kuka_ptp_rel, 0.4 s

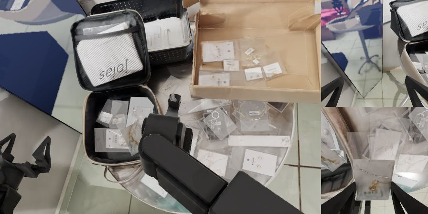R joints -63 25 87 -82 -87 -60 69, 471 -135 95, -4 -1 -100, -5 -100 1, 56. L joints -4 -5 2 104 4 1 -32, 443 239 117, 93 3 -38, 3 -100 -1, 99. Camera 378 -206 750, 28 16 -95, 14 -98 -13

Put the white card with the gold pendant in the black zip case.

R: PTP_REL {A1 -1.31, A2 -6.65, A3 1.81, A4 5.71, A5 0.51, A6 4.07, A7 1.00}
R: GRIP(51.1)
